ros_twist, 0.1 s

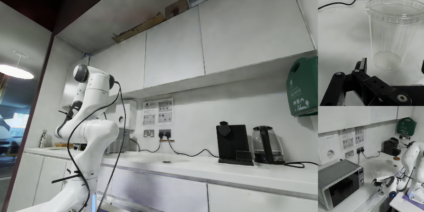R 320 302 468, 80 -50 -34, -53 -85 1, 88. Camera -365 -583 530, 83 49 26, 50 -86 2

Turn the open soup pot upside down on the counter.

twist: {linear: {x: 0.047, y: -0.031, z: -0.035}, angular: {x: 0.00, y: 0.00, z: 0.00}}
gripper: {position: 0.088}
